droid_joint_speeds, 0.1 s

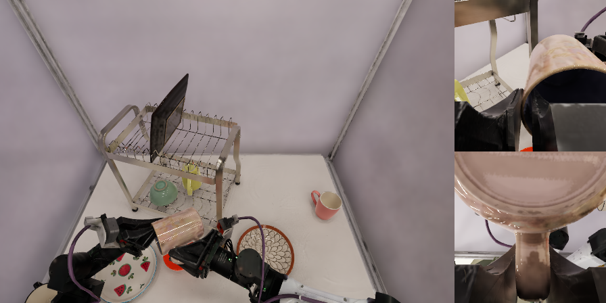R joints 61 72 34 44 -4 98, 154 76 295, 41 91 9, -7 13 -99, 19. L joints -14 41 19 45 42 -15, 232 131 303, 54 -80 26, -83 -56 -2, 7. Camera -51 -56 877, 69 1 -72, 1 -100 0

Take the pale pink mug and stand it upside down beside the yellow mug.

[0.00, -0.01, -0.01, 0.01, 0.00, 0.00, 1.00, 0.00, 0.00, -0.01, -0.03, 0.01, 0.00, 0.80]
